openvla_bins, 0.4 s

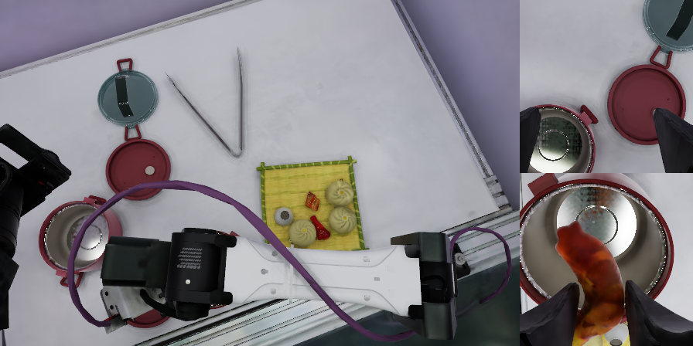R -108 167 579, -29 38 88, -47 -85 21, 32. L -357 -4 507, -43 -56 71, 82 -58 4, 82. Camera 755, 0 -23 -97

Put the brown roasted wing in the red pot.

129 135 156 128 128 127 45 128 128 128 128 128 128 255
